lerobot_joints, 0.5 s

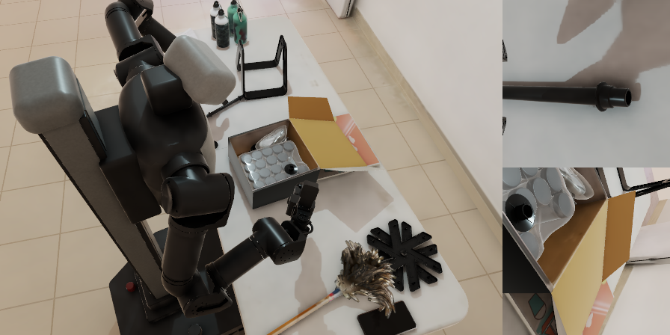R joints 19 -14 -1 -128 -1 36 50, 395 -95 171, 55 72 -42, 75 -65 -12, 0. L joints -17 96 -61 -110 -71 -9 -29, 329 514 69, 39 17 -91, -26 96 7, 44. Camera -65 -655 1242, 25 53 -81, 91 -42 0
{"right_j1.pos": 18.7, "right_j2.pos": -14.2, "right_j3.pos": -1.4, "right_j4.pos": -128.5, "right_j5.pos": -0.8, "right_j6.pos": 35.9, "right_j7.pos": 49.7, "right_grip.pos": 0, "left_j1.pos": -17.2, "left_j2.pos": 96.0, "left_j3.pos": -61.4, "left_j4.pos": -110.2, "left_j5.pos": -70.7, "left_j6.pos": -9.5, "left_j7.pos": -28.9, "left_grip.pos": 47}

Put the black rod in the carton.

{"right_j1.pos": 18.7, "right_j2.pos": -14.2, "right_j3.pos": -1.4, "right_j4.pos": -128.5, "right_j5.pos": -0.8, "right_j6.pos": 35.9, "right_j7.pos": 49.7, "right_grip.pos": 0, "left_j1.pos": -16.9, "left_j2.pos": 93.7, "left_j3.pos": -62.1, "left_j4.pos": -107.3, "left_j5.pos": -72.3, "left_j6.pos": -8.8, "left_j7.pos": -27.7, "left_grip.pos": 48}
